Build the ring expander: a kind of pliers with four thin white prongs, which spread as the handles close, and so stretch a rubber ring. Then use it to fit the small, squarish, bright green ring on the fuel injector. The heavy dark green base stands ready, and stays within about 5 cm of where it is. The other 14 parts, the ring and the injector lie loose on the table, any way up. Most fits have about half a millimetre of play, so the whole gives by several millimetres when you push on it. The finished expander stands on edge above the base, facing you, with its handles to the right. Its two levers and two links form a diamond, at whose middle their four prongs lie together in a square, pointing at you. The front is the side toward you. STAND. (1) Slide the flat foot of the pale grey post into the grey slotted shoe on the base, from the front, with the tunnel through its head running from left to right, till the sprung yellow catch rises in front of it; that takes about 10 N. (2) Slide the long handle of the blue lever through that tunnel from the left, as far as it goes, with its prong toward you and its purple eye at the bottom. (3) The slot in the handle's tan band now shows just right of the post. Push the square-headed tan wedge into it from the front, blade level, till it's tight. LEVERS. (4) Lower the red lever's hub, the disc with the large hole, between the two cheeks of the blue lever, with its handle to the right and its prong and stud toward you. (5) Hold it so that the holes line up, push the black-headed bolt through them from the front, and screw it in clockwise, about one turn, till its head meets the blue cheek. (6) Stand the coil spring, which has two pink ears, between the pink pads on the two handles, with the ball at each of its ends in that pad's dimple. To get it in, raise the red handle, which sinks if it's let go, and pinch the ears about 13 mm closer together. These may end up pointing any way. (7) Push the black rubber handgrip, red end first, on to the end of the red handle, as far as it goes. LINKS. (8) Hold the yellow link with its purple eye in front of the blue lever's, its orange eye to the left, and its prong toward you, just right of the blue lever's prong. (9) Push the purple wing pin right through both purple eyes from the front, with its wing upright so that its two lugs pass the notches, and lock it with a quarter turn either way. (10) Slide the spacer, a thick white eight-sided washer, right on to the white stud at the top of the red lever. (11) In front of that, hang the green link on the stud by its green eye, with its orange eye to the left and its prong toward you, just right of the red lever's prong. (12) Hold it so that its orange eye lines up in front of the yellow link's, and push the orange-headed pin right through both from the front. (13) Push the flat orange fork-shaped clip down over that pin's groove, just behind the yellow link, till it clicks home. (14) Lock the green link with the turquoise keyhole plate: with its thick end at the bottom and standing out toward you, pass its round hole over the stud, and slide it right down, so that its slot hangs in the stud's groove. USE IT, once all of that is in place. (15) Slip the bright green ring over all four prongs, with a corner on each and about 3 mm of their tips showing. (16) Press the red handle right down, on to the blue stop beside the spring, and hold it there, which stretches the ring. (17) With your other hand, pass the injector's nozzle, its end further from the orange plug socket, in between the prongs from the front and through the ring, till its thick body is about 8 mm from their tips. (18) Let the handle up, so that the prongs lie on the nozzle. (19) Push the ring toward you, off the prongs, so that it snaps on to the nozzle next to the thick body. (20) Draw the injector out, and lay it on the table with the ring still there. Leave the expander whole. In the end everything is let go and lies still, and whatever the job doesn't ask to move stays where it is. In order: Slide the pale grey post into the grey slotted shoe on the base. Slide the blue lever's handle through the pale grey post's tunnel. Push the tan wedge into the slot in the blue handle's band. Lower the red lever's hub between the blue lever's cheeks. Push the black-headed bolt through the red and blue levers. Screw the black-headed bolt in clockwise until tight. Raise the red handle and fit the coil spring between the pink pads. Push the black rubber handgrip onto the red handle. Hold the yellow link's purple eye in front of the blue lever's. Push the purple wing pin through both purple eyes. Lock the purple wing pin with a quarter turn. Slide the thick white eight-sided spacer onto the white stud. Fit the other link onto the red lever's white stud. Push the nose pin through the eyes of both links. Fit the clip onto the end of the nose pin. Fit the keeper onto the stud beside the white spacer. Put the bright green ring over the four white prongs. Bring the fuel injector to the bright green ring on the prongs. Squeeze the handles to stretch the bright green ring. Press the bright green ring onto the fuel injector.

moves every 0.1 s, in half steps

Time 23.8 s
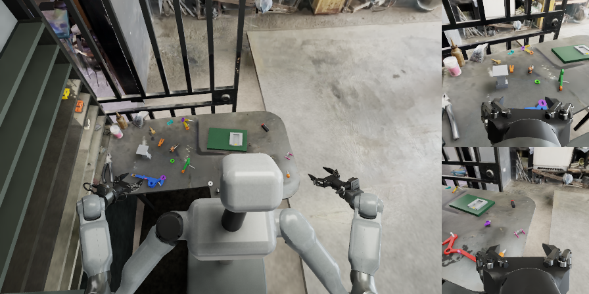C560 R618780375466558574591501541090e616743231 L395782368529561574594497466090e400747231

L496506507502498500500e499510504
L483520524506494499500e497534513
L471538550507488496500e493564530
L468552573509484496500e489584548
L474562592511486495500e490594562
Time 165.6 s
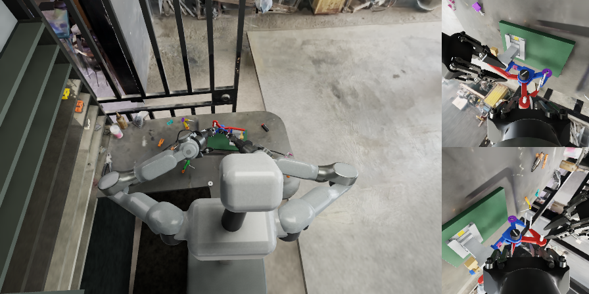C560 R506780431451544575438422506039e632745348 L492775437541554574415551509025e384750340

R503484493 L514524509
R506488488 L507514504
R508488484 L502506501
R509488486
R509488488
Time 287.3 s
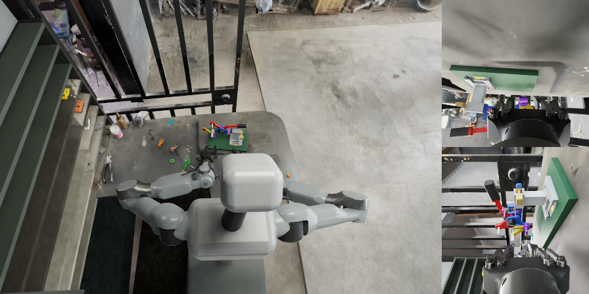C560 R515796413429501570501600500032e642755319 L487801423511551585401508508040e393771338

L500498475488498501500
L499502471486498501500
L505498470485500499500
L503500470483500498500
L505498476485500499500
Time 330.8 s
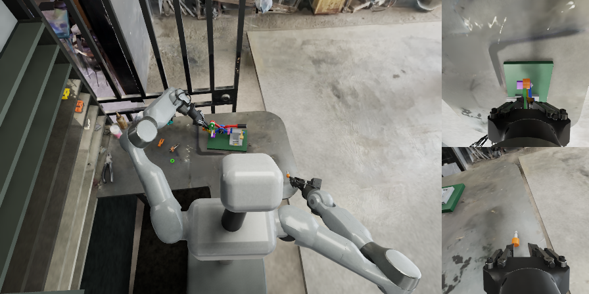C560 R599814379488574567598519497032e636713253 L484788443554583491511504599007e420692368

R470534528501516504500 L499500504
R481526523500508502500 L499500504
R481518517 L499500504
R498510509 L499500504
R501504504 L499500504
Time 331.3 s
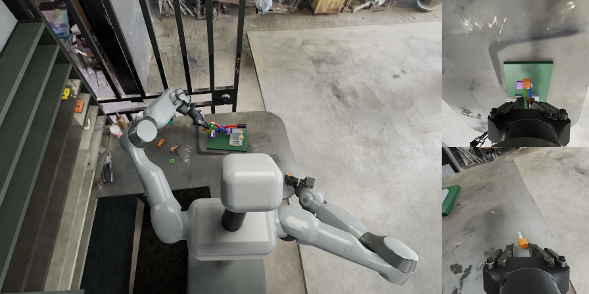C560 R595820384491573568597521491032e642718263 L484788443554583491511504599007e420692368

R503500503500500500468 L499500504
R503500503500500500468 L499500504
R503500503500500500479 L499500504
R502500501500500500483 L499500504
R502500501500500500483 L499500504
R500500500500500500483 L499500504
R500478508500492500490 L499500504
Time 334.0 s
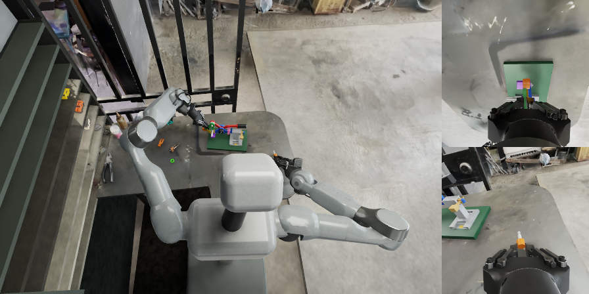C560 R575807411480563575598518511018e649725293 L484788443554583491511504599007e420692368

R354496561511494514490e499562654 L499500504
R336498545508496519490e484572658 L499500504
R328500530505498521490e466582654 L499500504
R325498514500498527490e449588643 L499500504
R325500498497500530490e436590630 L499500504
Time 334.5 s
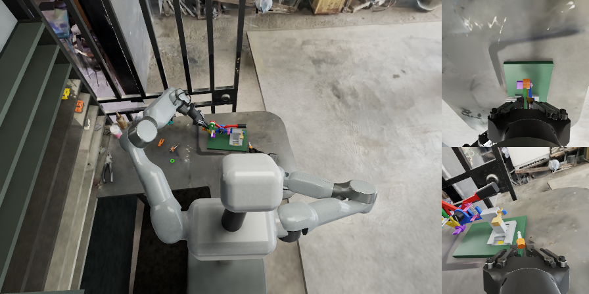C560 R539805422472554579594534510018e642743328 L484788443554583491511504599007e420692368

R334500485492502529490e425590618 L499500504
R341502469488502529490e417588602 L499500504
R353500460486504528490e415584584 L499500504
R368504453483502524490e415576567 L499500504
R384500453485502524490e422566551 L499500504
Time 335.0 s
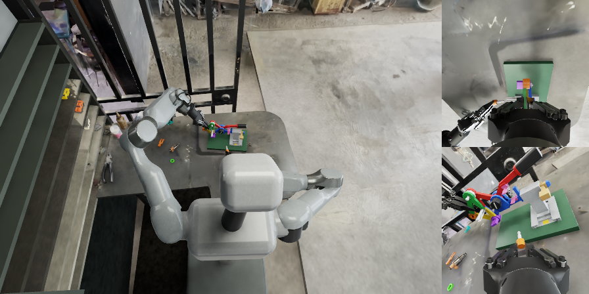C560 R506805415464555575584554500018e624762349 L484788443554583491511504599007e420692368

R410500457486502520490e433552538 L499500504
R430500465489500513490e449538526 L499500504
R458498477494500508490e467524516 L499500504
R479498489e485512506 L499500504
R493500496 L499500504
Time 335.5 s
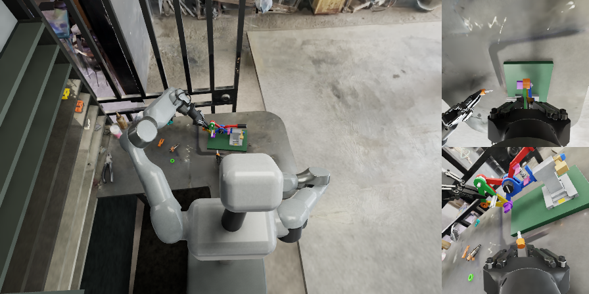C560 R495805409461557572579561496018e614770354 L484788443554583491511504599007e420692368

L499500504
L499500504
L499500504
L499500504
L499500504
L499500504
L499500504
R486490518501504504490e483512508 L499500504
R452466557505514513490e441536522 L499500504
R413438594508522525490e391560534 L499500504
R392428601506526534490e360570533 L499500504
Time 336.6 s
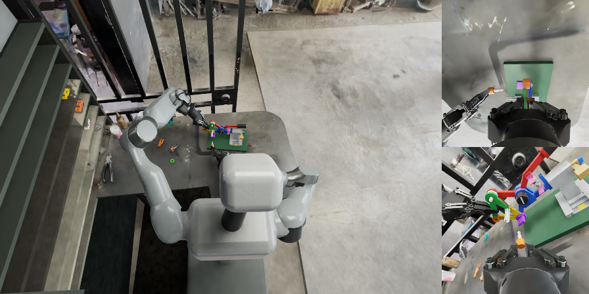C560 R484797423464549579571570489018e602777358 L484788443554583491511504599007e420692368

R401436585500526533490e361562520 L499500504
R429462549495518524490e397542510 L499500504
R465484516496508511490e451518503 L499500504
R490498500 L499500504
L499500504
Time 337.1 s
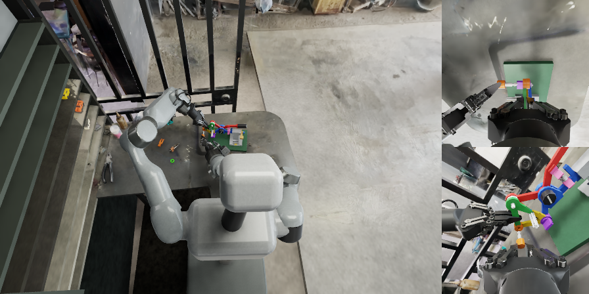C560 R473790432467546582559578481018e584784361 L484788443554583491511504599007e420692368

L499500504
L499500504
L499500504
L499500504
L499500504
L499500504
R501502504501500498490 L499500504
R502504508501498496490 L499500504
R501504512 L499500504
R502502516e496510493 L499500504
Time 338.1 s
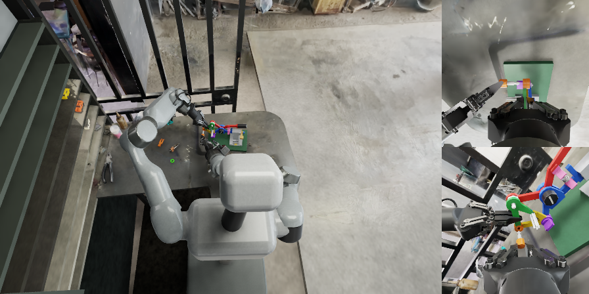C560 R473790434467546582561577481018e584784361 L484788443554583491511504599007e420692368

R506500515e496512491 L499500504
R502504510 L499500504
R500502508 L499500504
R500502508 L499500504
R500500510 L499500504
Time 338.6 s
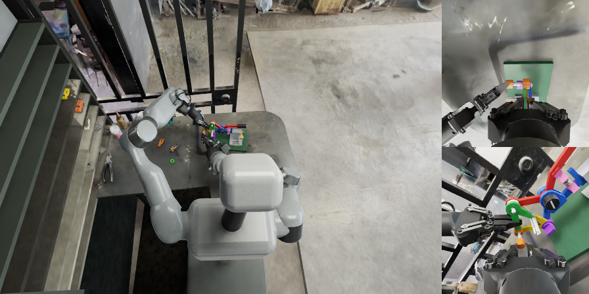C560 R474791436467546582561577481018e584785360 L484788443554583491511504599007e420692368

R501500512 L499500504
R503500514 L499500504
R503500514 L499500504
R502500510 L499500504
R503500512
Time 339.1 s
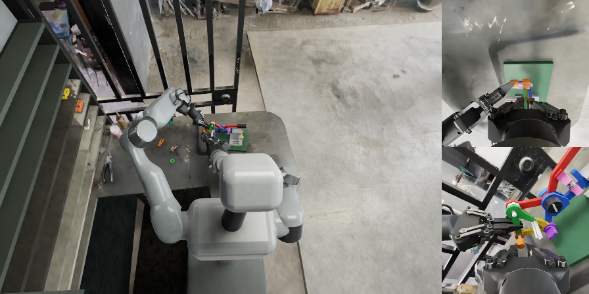C560 R474791439467546582560577481018e583785360 L484788443554583491511504599007e420692368

R503500512
R503500512
R503500512
R502498510
R504498507502502500490
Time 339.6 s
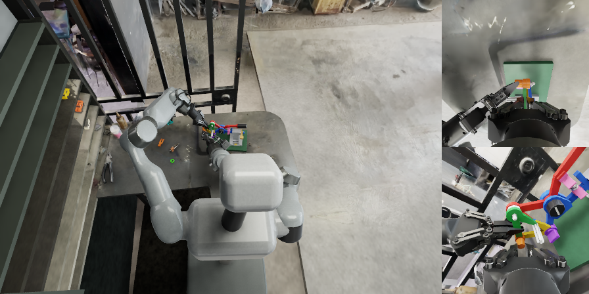C560 R474791441467546582561577481018e583785361 L484788443554583491511504599007e420692368

R503498505
R503498505
R505498505
R505498505
R503498503
R503498503
R503498503
R503498503
R503498503
R503498503500500500514 L500500502
R502498501500500500510 L500500500
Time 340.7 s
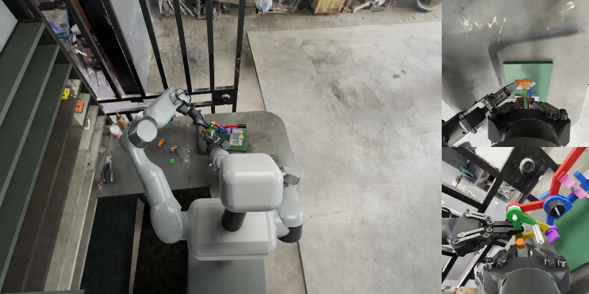C560 R475791442468545583560577481022e584785361 L484788443554584491511504599007e420692368

R506494492500500500507 L500500500500500500514
R502494473 L500500500500500500510
R502490467 L500500500500500500507
R500494473
R504486466 L491486498
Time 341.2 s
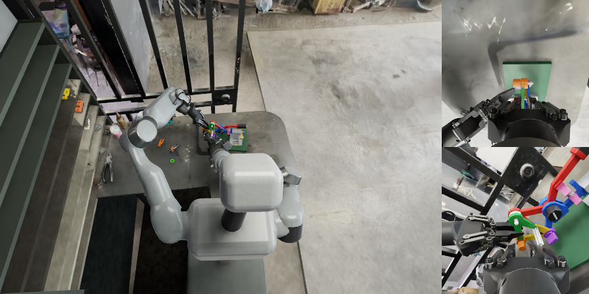C560 R477788438468545583560577481026e585784361 L484787443554584491511503599016e420692367

R512478454 L482470500
R506462457 L470452505
R501456471 L466446506
R496466484 L477458505
R493482489 L488474503
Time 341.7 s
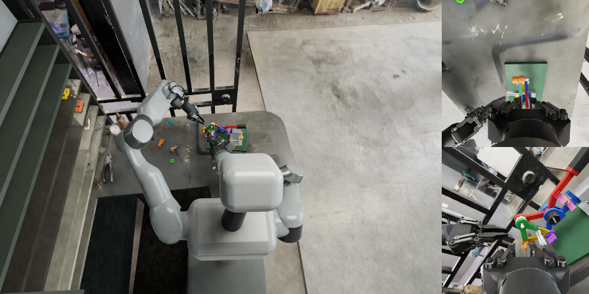C560 R480780433468545583560578481026e586782362 L478777445554584492511503599016e418689365

R493496487 L495486497
R493496489 L496486499
R491498490 L496486499
R491498490 L496486499
R491498490 L498486499
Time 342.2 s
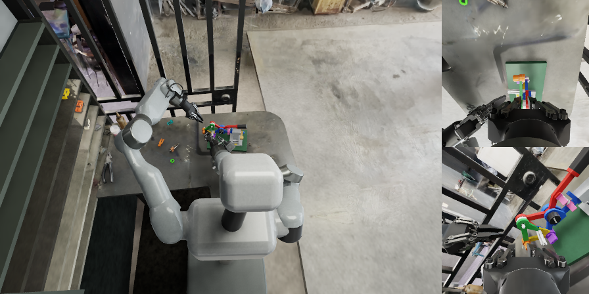C560 R480779433468545583560577481026e586781363 L476773445554584492511503599016e418688364

R493498489 L498488499
R493498489 L500494498
R491500490 L500494498
R492502492 L501492498e508492500
R492502492 L501488498e510490500
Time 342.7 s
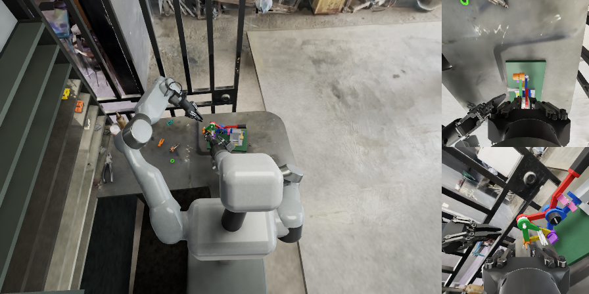C560 R480778432468545583560578481026e586781363 L476771445554584492510503599016e419687364

R494502491 L500490498
R494502493 L500492498
R497502495 L501492498
R497502497 L501492498
L501492498
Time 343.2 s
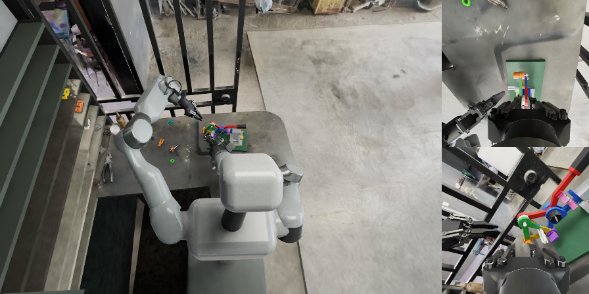C560 R479778432467545583560578481026e586781363 L475769445554584492510503599016e419686363

L501490498
L501490498
L503494497
L503498497
L503500495
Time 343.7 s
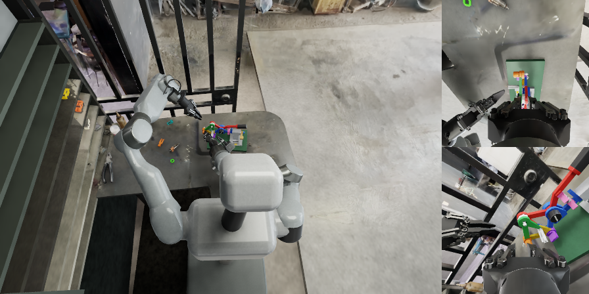C560 R479779431467545583560577481026e586781363 L475767445554584492510503599016e419685363

L505500495
L505500497
L503502497
hold
L498502500e498502499
L487506505501494498500e488498493
L467512516505484497500e476494483
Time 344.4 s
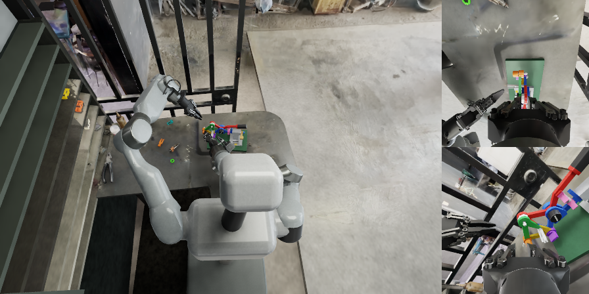C560 R479779431467545583560577481026e586781363 L474768446555583494508502600016e418685362

L445516519507476496500e463490472
L433520522509470494500e454490463
L421526521511464493500e446490455
L407532516511458493500e440490446
L397536508510454491500e439494440
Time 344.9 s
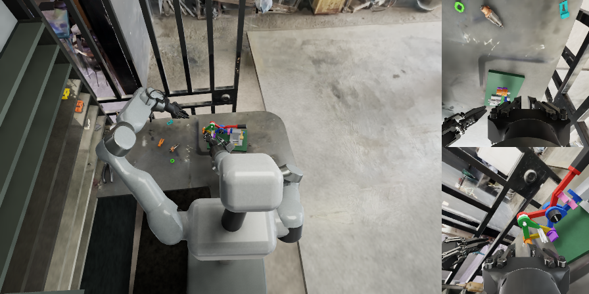C560 R479779431467545583560577481026e586781363 L454773453558579522475492596016e405683351

L389546501508450490500e438500436
L385554490506448490500e437506435
L387560475506448490500e438510430
L393564463504448491500e440514430
L400574451500448490500e445520431
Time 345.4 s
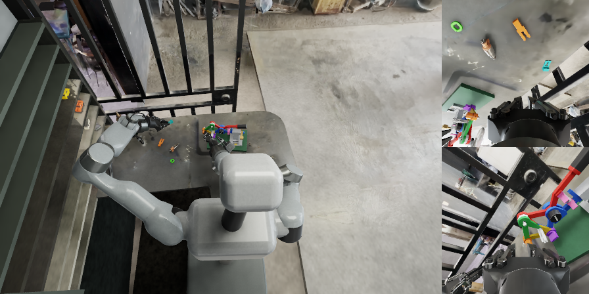C560 R479779431467545583560577481026e586781363 L423787451545572553431490572016e390685334

L415576442500450490500e450526434
L427578433498454490500e454528437
L444576429493458489500e462530443
L459570431492464492500e468528450
L475560436494470493500e473526457
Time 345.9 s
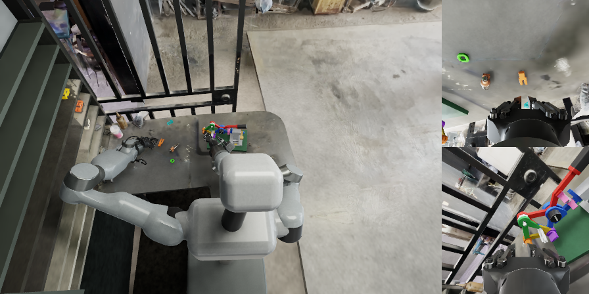C560 R479779431467545583560577481026e586781363 L405806435526571565408497540016e379692320

L485550444494476493500e480524466
L492538457495482495500e486518475
L496520476498490499500e492512485
L502508489e497504495
hold
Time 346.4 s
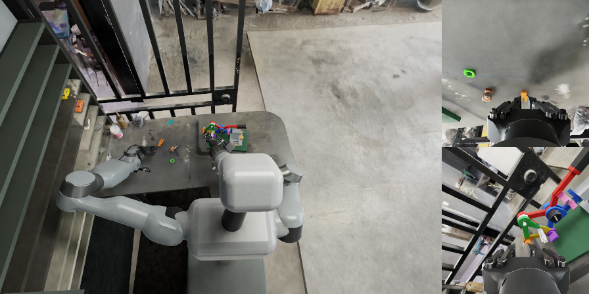C560 R479779431467545583560577481026e586781363 L404813428521572566405501530016e376696315

hold
hold
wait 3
R502504489503498497500 L502506508500500500514
R505510478507494494500 L503514514500500500514
R508514473508492492500 L502518518500500500510e488534503
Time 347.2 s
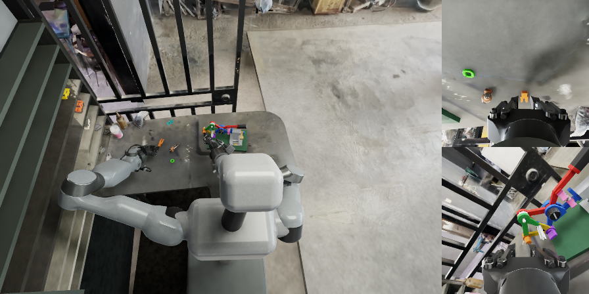C560 R479780428466544583563576485026e587782362 L405814429521572566405500530028e376697317

R511516477508492492500 L502518518e487538499
R507510486505494495500 L501510512
R509510486505496495500 L500508510
R508510480509494494500 L500512510
R508516473510492491500 L501512512e498518509
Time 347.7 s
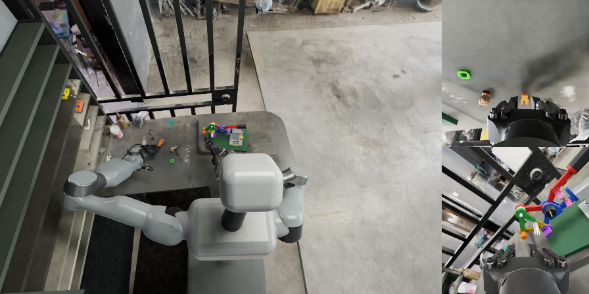C560 R480782423463540584568574495026e593782359 L406817432521572566405501530030e375702318

R511516475508492492500 L501512514e498518509
R511514475508492492500 L501512514
R509510486507496494500 L500510508
R509512486505496495500 L499506506
R508510484507494494500 L497506507
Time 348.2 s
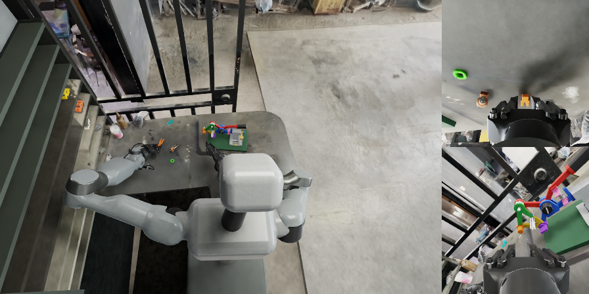C560 R482785418460537584572570503026e598782356 L406819434521572566405501530030e375705321

R508510482509494494500 L497506507
R508512484507496494500 L499506506
R507512484505496495500 L501504504
R506506488505498497500 L499504504
R505502495 L499502502
